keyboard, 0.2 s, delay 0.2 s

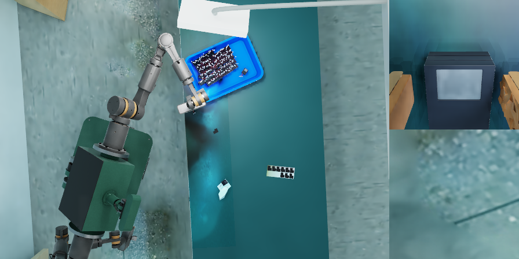R -459 2392 -764, 15 99 -5, -31 0 -95, 72. L -44 1952 71, 0 100 -1, 94 0 34, 32. Base. Camera 1976, -2 100 -3, 100 2 0

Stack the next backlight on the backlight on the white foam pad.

L> x13
